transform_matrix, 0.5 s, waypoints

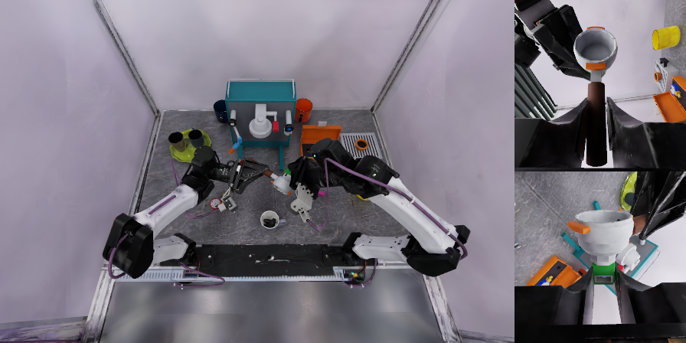R 194 -74 314, 29 61 -73, 27 68 68, 26. L 202 15 303, -26 -97 1, 24 -7 -97, 22. Camera -171 29 951, 50 1 -87, 0 -100 -1
right matrix: -0.918 0.266 0.294 0.194 0.395 0.685 0.612 -0.074 -0.039 0.678 -0.734 0.314; gripper: 0.026
left matrix: -0.936 0.237 -0.259 0.202 0.249 -0.071 -0.966 0.015 -0.247 -0.969 0.007 0.303; gripper: 0.022

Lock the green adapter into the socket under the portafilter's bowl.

right matrix: -0.916 0.269 0.298 0.194 0.399 0.693 0.600 -0.077 -0.045 0.669 -0.742 0.311; gripper: 0.045
left matrix: -0.939 0.238 -0.249 0.202 0.240 -0.067 -0.969 0.014 -0.248 -0.969 0.006 0.302; gripper: 0.000
